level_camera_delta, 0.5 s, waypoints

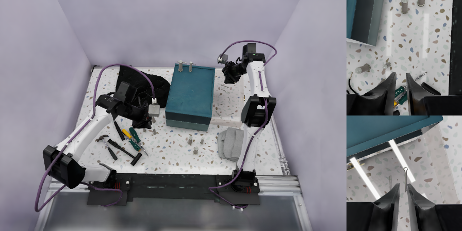R 279 829 700, -51 78 36, 48 -9 87, 13. L -114 777 403, 72 70 2, 3 0 -100, 14. Camera 979, -1 87 50, 100 1 0

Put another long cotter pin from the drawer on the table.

R504524508501498497499 L500500500500500500499
